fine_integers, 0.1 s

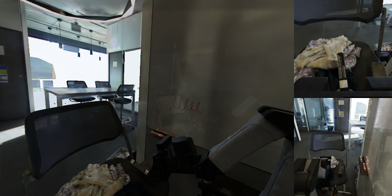R 379 40 135, 91 12 -39, 12 -99 -2, 15. Camera 119 418 537, 62 -77 -15, -77 -63 5
37857,4015,13537,-25505,-1384,-16793,1486

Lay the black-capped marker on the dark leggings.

36066,6691,11064,-25433,-1041,-16939,0
